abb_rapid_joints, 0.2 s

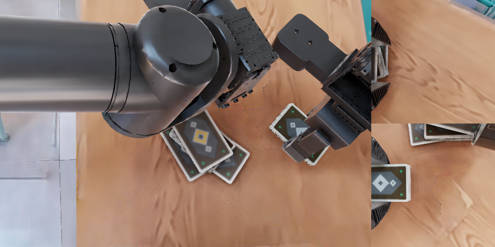R joints -80 -41 96 -109 -139 64 -62, 315 -119 45, 1 1 -100, 71 -70 0, 53. L joints -80 35 -104 -117 165 -23 76, 360 56 36, 0 0 -100, 48 -88 0, 56. Camera 150 194 696, 26 -20 -94, -6 -98 19
T_ROB_R: MoveAbsJ [-79.7,-41.0,96.3,-109.1,-139.4,63.6,-61.6], vmax, fine, tool0;
T_ROB_R: g_MoveTo 52.7;
T_ROB_L: MoveAbsJ [-80.0,34.9,-103.7,-116.8,164.5,-23.4,76.0], vmax, fine, tool0;
T_ROB_L: g_MoveTo 55.9;

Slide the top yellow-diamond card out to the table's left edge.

T_ROB_R: MoveAbsJ [-79.8,-36.2,97.2,-107.0,-141.9,60.9,-64.0], vmax, fine, tool0;
T_ROB_R: g_MoveTo 46.7;
T_ROB_L: MoveAbsJ [-81.1,41.1,-106.4,-122.5,161.8,-17.9,75.1], vmax, fine, tool0;
T_ROB_L: g_MoveTo 49.9;
